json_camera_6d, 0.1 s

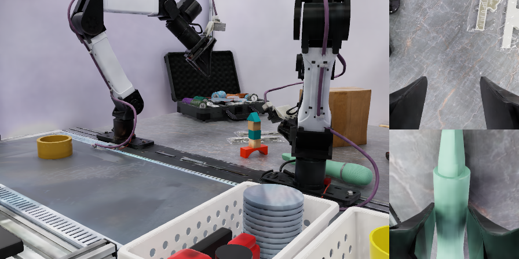R 280 81 1050, -14 91 39, 76 -15 63, 33. L 37 -190 1397, 69 66 32, 23 22 -95, 60. Camera 339, 0 -97 -23
{"right": {"position": [0.280, 0.081, 1.050], "rotation": [-0.631, -0.389, 0.671, 0.763, -0.152, 0.629], "gripper": 0.033}, "left": {"position": [0.037, -0.190, 1.397], "rotation": [0.691, -0.723, 0.003, 0.231, 0.217, -0.949], "gripper": 0.060}}

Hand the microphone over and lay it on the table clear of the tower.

{"right": {"position": [0.280, 0.081, 1.050], "rotation": [-0.629, -0.389, 0.673, 0.764, -0.151, 0.627], "gripper": 0.000}, "left": {"position": [0.037, -0.190, 1.397], "rotation": [0.690, -0.723, 0.003, 0.231, 0.217, -0.948], "gripper": 0.060}}
